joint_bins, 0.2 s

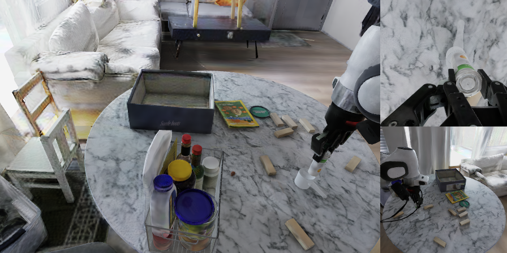R joints -16 5 2 -136 -1 142 -3, 487 -130 139, -1 -1 -100, 20 98 -2, 34. Camera 370 459 596, 58 -51 -63, -62 -78 6

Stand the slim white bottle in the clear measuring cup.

128 130 128 128 128 130 128 1
